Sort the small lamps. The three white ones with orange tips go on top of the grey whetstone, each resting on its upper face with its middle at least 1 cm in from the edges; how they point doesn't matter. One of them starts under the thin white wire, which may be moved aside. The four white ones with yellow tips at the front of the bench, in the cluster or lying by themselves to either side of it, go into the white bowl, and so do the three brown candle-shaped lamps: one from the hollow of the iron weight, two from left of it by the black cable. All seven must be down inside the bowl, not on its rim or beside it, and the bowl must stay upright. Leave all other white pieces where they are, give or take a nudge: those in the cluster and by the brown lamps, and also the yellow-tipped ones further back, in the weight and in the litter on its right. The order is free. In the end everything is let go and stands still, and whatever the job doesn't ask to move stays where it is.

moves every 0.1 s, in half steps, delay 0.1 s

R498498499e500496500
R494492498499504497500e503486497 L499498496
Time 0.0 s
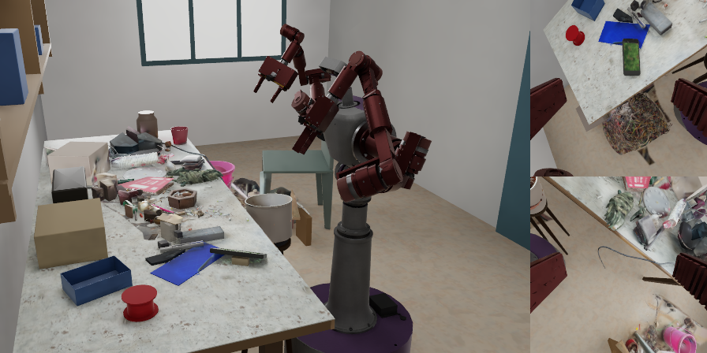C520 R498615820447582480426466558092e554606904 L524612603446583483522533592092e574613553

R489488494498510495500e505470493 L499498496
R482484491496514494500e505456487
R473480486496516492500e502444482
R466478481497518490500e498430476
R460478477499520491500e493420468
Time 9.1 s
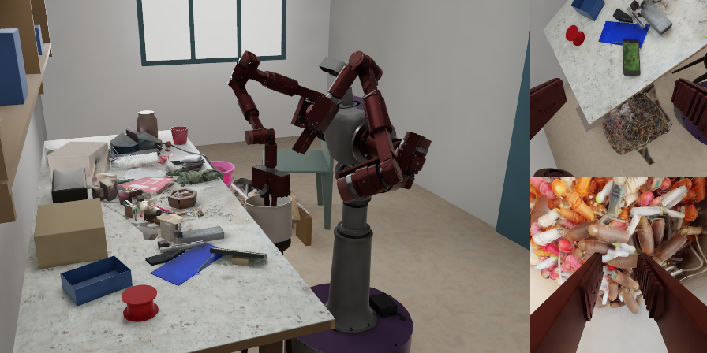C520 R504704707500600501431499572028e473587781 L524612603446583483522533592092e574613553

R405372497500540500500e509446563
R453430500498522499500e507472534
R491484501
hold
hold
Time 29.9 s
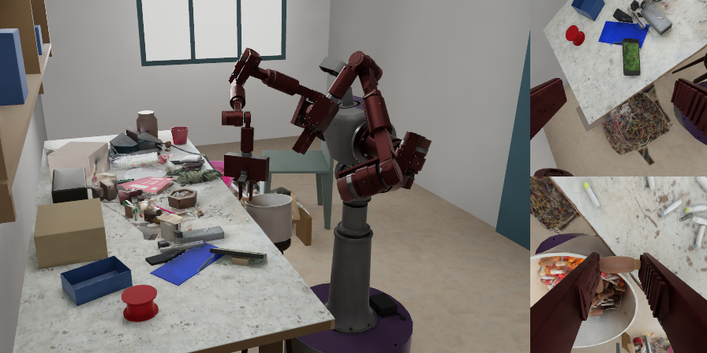C520 R482686691496600495405498531032e474585781 L524612603446583483522533592092e574613553

R542500543505484498500e505480515
R515500516503494499500e502492505
hold
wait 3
R511542517500486500500e490514503
R538614552500460500500e473542505
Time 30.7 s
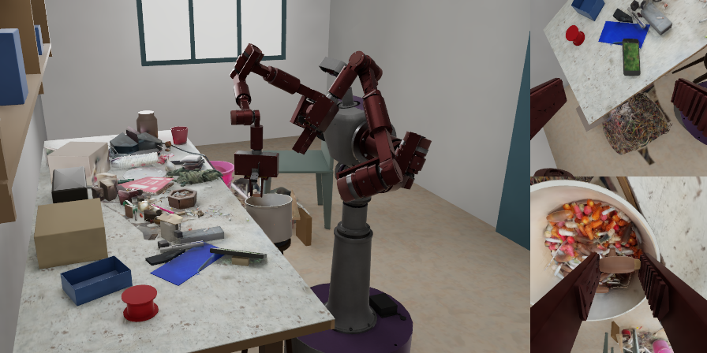C520 R493688701499600500401499516032e475581785 L524612603446583483522533592092e574613553

R549624565500456500500e470548506
R529562536501478498500e484526503
R506512506
hold
hold
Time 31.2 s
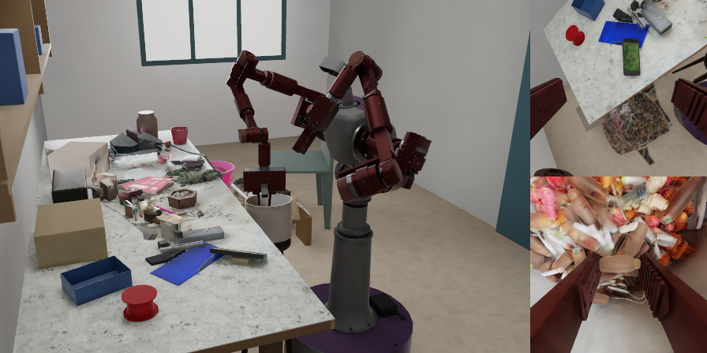C520 R499705710499600500400499494032e471587785 L524612603446583483522533592092e574613553

hold
R500500500500500500514
R500500500500500500508
hold
hold
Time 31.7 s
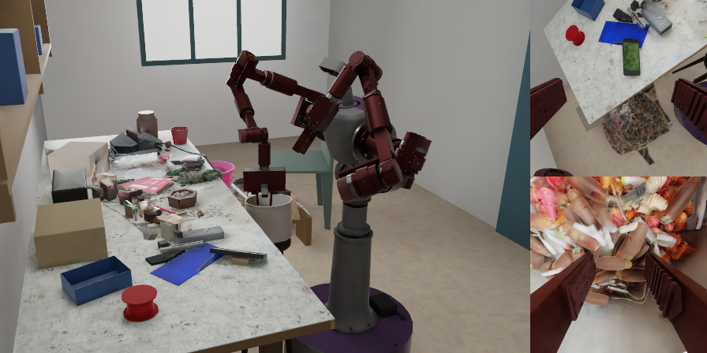C520 R499705710499600500400499494041e471587785 L524612603446583483522533592092e574613553

hold
hold
hold
R500500500500500500472
R500500500500500500472
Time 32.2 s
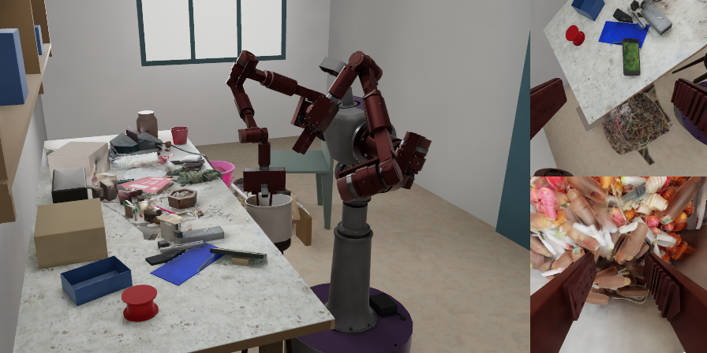C520 R499705710499600500400499494032e471587785 L524612603446583483522533592092e574613553

R500500500500500500489
hold
hold
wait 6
R476462485501506503500e507484505
R435384462501514503500e522454515
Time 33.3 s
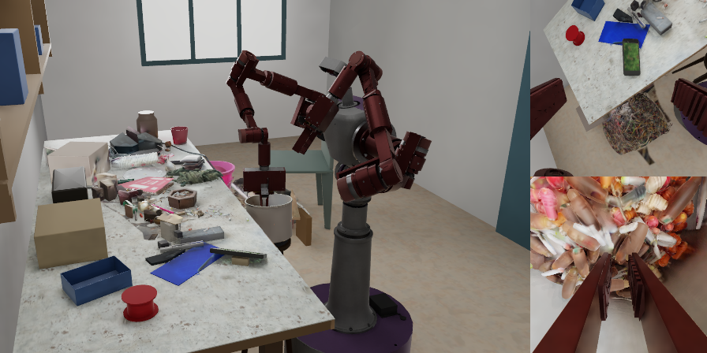C520 R498704710499600500400499495013e471587786 L524612603446583483522533592092e574613553

R435362457498516499500e525446520
R470424478498508499500e514472514
R492484497
hold
hold
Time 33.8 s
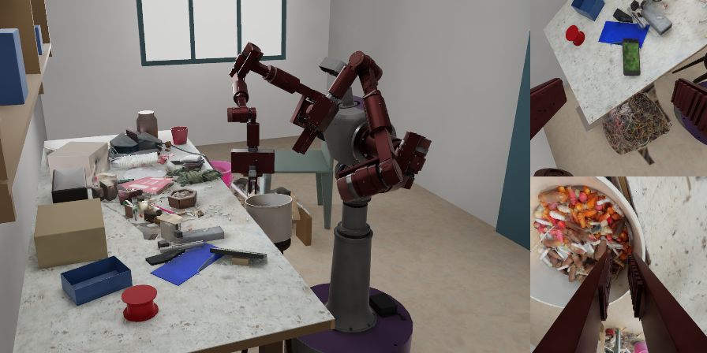C520 R489685704499600500400499502013e474580788 L524612603446583483522533592092e574613553

hold
R481502489496504499500e494508504
R427510467488512498500e481524510
R359522449479522499500e468544518
R306534455477530500500e461560524
R288542480480532503500e463564525
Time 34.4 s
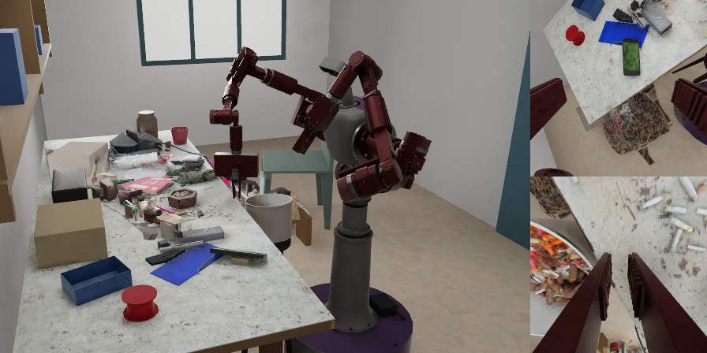C520 R468688696499599489401501513013e470586790 L524612603446583483522533592092e574613553

R311544506485528507500e470556523
R376532514492518505500e481536517
R450514509497508501500e494516506
R493502502
hold
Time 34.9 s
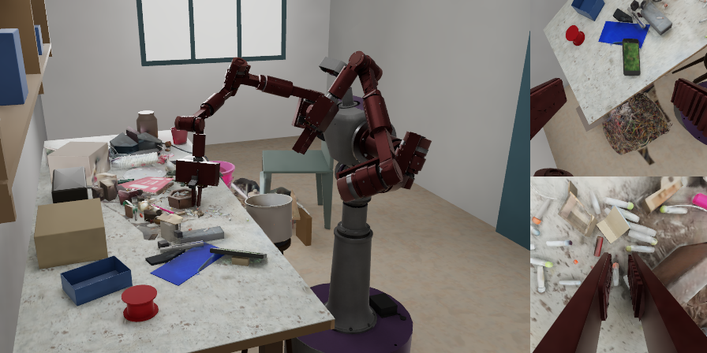C520 R435695696493598481404499530013e464596795 L524612603446583483522533592092e574613553

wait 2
R498508499
R499516497
R499514497
R499512497
R499512497
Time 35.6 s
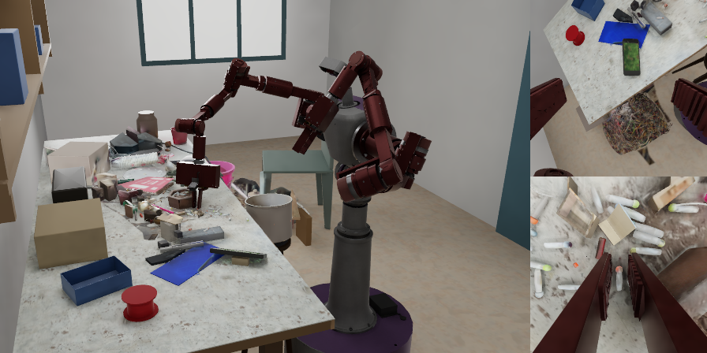C520 R435697695494598480404500530013e464597794 L524612603446583483522533592092e574613553

R499510497
R498508499
R500504500500500500493
R500502500500500500493
hold
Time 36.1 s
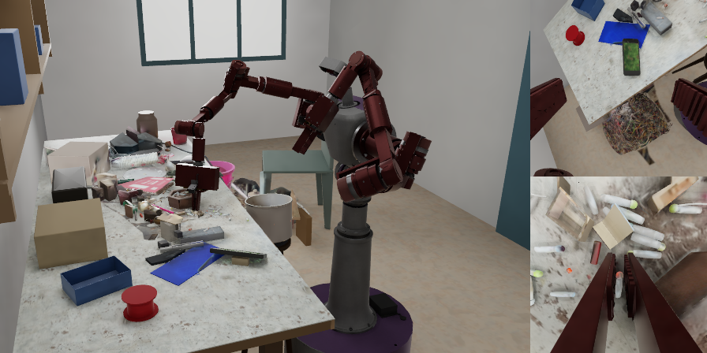C520 R434699695493598480405499530005e464598793 L524612603446583483522533592092e574613553

hold
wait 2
R500490500
R500478500
R500474500
R500472500
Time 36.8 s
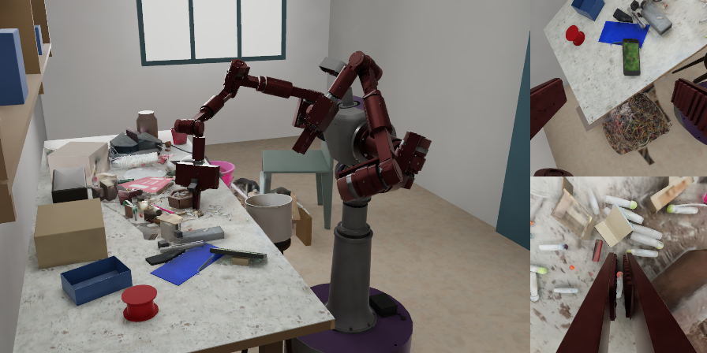C520 R434697695493598481405499530004e464597793 L524612603446583483522533592092e574613553

R500484500
R500494500
hold
hold
R499496478499498502500e501504485
R504484425495496507500e507518451
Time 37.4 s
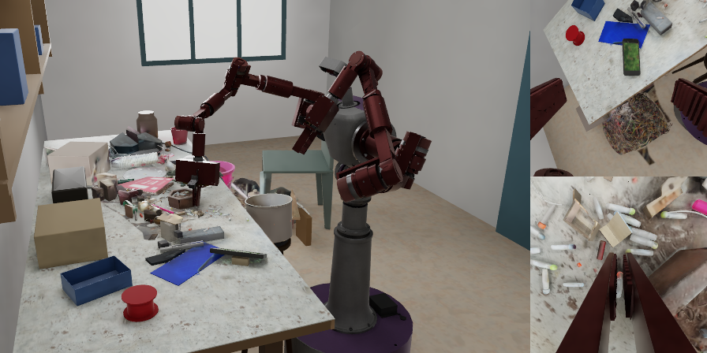C520 R435694695493598480404499529004e465597791 L524612603446583483522533592092e574613553

R518474362490494511500e516536408
R540470319486494510500e530550377
R564476306487496506500e547560360
R585486318489500500500e561564361
R593500349491504495500e567558380
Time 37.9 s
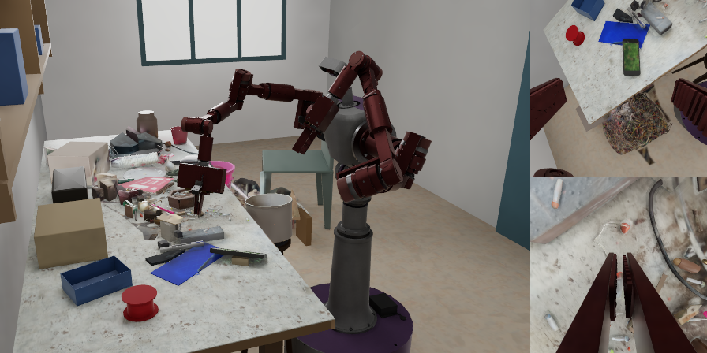C520 R443687655487595471404495527004e472607767 L524612603446583483522533592092e574613553

R584510392494504494500e561544409
R558510440498502495500e540526449
R525504477e516510478
R506500496
hold
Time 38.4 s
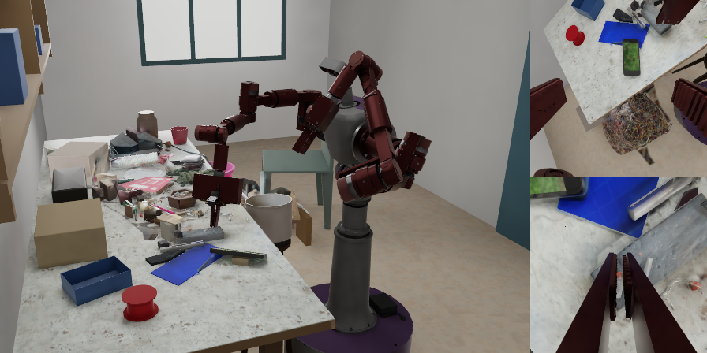C520 R457688635489594467404499529004e483615749 L524612603446583483522533592092e574613553

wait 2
R500508500
R502514501
R502510501
R500508500
R500510500
